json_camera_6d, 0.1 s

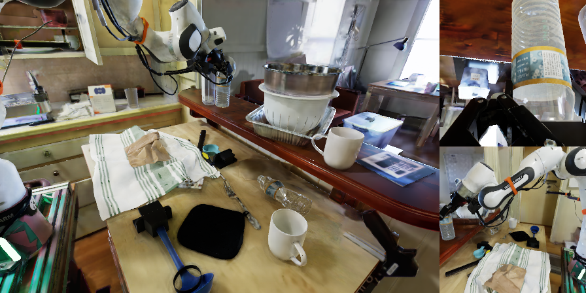R 19 -305 950, 44 40 81, -75 -34 57, 62. Camera 483, 3 -88 -47
{"arm": {"position": [0.019, -0.305, 0.950], "rotation": [-0.505, 0.851, -0.147, -0.746, -0.343, 0.571], "gripper": 0.062}}

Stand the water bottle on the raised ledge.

{"arm": {"position": [0.027, -0.319, 0.946], "rotation": [-0.506, 0.851, -0.141, -0.733, -0.338, 0.591], "gripper": 0.022}}
